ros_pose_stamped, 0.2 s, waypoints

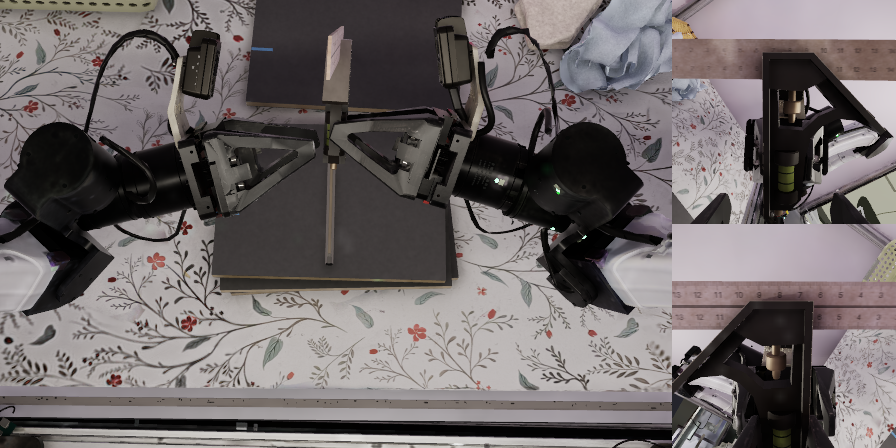R 275 -2 237, 25 96 14, 54 -2 -84, 27. L 263 38 227, 22 -97 11, -52 -2 86, 58. Camera -7 -1 875, 30 1 -95, 1 -100 -1
right_pose: {position: {x: 0.2747, y: -0.0020, z: 0.2373}, orientation: {x: -0.649, y: -0.097, z: -0.298, w: 0.693}}
right_gripper: {position: 0.0274}
left_pose: {position: {x: 0.2633, y: 0.0376, z: 0.2271}, orientation: {x: 0.659, y: -0.103, z: 0.276, w: 0.692}}
left_gripper: {position: 0.0582}

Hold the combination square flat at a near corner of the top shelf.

right_pose: {position: {x: 0.2661, y: 0.0036, z: 0.2383}, orientation: {x: -0.648, y: -0.106, z: -0.288, w: 0.697}}
right_gripper: {position: 0.0000}
left_pose: {position: {x: 0.2565, y: 0.0317, z: 0.2304}, orientation: {x: 0.659, y: -0.116, z: 0.264, w: 0.694}}
left_gripper: {position: 0.0585}
